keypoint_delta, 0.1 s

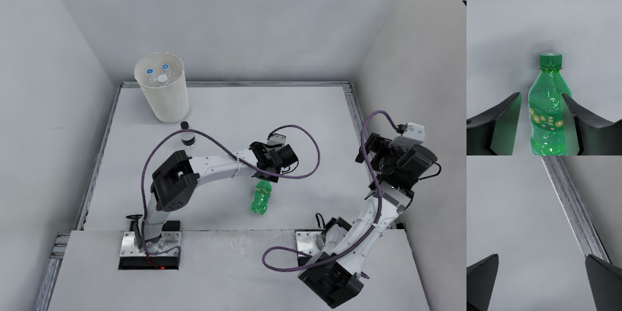R 447 693 392, 26 39 88, 95 5 -30, 88. L 116 853 393, 14 85 51, 96 1 -28, 42. Camera 956, 0 88 48, 100 0 0

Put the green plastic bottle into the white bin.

R500500500496500501504501498 L503512492502503492502505494
